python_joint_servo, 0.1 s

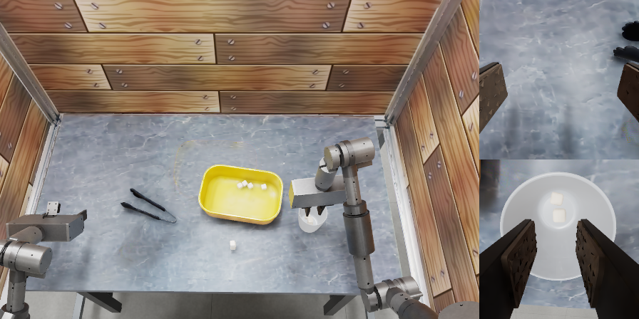R joints 131 -107 -77 -96 3 131 9, 407 -236 107, -2 -1 -100, 11 -99 0, 27. L joints 93 113 -87 -137 7 94 -11, 373 437 146, 59 -1 -81, 0 -100 1, 78. Camera -34 -44 1188, 49 1 -87, 1 -100 -1
right.servo_j([2.290, -1.873, -1.351, -1.682, 0.055, 2.286, 0.149])
right.gripper.move(0.027)
left.servo_j([1.623, 1.977, -1.514, -2.394, 0.127, 1.642, -0.192])
left.gripper.move(0.078)

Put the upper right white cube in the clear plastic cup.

right.servo_j([2.390, -1.874, -1.344, -1.662, 0.042, 2.331, 0.167])
right.gripper.move(0.026)
left.servo_j([1.627, 1.976, -1.522, -2.393, 0.120, 1.638, -0.188])
